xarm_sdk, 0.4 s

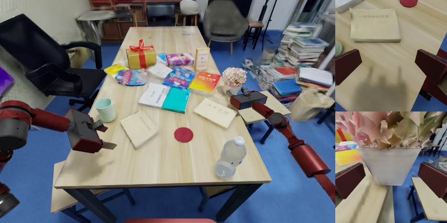R 838 -381 45, 94 28 -19, 29 -96 1, 92. L 466 240 111, 32 -48 -82, -83 -56 0, 91. Base. Head 0 45. Camera 97 0 613, 71 1 -70, 1 -100 -1
right.set_servo_cartesian([837.8, -381.3, 44.8, 178.1, -78.8, 18.6])
right.set_gripper_position(848)
left.set_servo_cartesian([465.8, 240.1, 111.1, -179.8, -35.1, -56.1])
left.set_gripper_position(844)
base.move(0.0, 0.0, 0.0)
head.move(0.0, 44.7)

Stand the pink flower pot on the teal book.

right.set_servo_cartesian([860.8, -373.3, 41.6, 179.7, -79.0, 17.1])
right.set_gripper_position(483)
left.set_servo_cartesian([465.7, 240.1, 111.4, -179.8, -35.1, -56.1])
base.move(0.1, 0.0, 0.1)
